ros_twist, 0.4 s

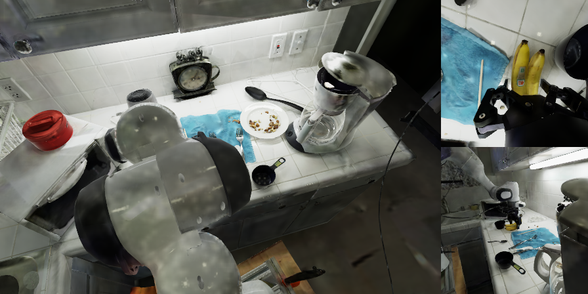R 556 -36 13, -2 1 -100, -9 100 1, 83. Camera 20 -25 817, 51 -24 -83, -46 -89 -2

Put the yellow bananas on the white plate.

twist: {linear: {x: 0.000, y: 0.002, z: 0.003}, angular: {x: 0.00, y: 0.00, z: 0.00}}
gripper: {position: 0.083}
